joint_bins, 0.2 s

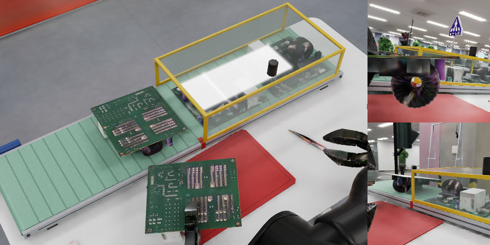R joints 8 -81 54 -129 -134 -20 32, 332 -165 141, 75 63 -17, -12 -13 -98, 44. L joints 24 61 -32 -112 -47 6 38, 360 186 106, 85 -53 -1, -8 -11 -99, 2. Camera -175 512 1128, 57 -32 -76, -49 -87 0

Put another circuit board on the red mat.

129 129 129 129 127 129 131 119 113 122 120 133 120 114 118 0
